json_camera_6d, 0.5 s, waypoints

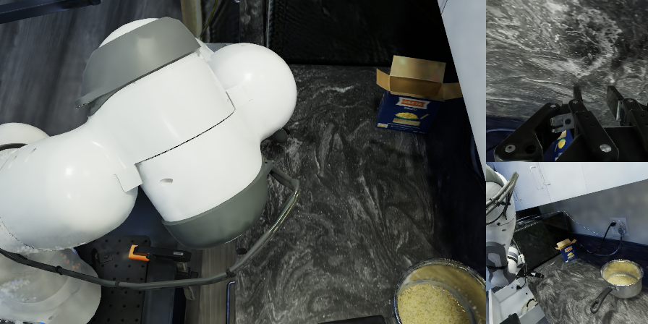R 80 -75 1142, 61 34 72, -26 -77 58, 34. Camera 981, 0 -54 -84
{"arm": {"position": [0.080, -0.075, 1.142], "rotation": [-0.751, 0.539, 0.382, -0.257, -0.771, 0.582], "gripper": 0.034}}

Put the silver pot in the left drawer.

{"arm": {"position": [0.203, 0.045, 1.011], "rotation": [-0.707, 0.627, 0.329, -0.324, -0.699, 0.637], "gripper": 0.034}}
